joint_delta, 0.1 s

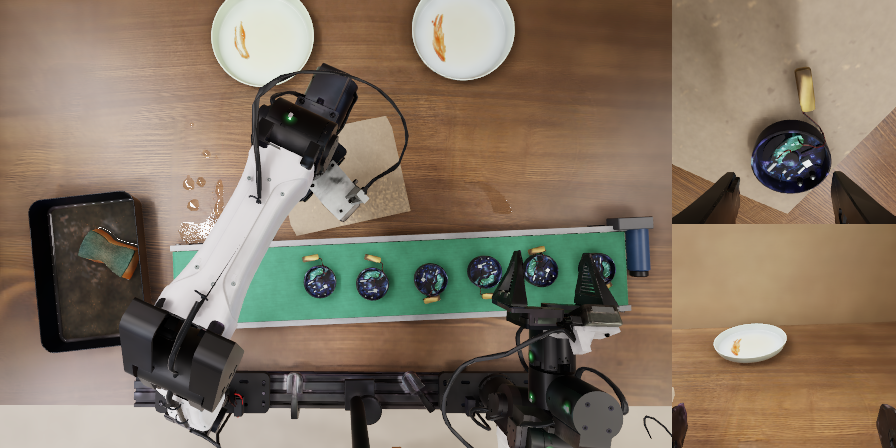R joints -8 1 0 -2 -6 1, 246 -265 185, 100 -4 -5, -4 -100 -1, 94. L joints -25 126 105 -69 -1 108, 384 76 75, 0 0 -100, -74 67 0, 43. Camera 288 32 749, 1 0 -100, 0 -100 0

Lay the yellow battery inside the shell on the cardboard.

L481495472519503449498
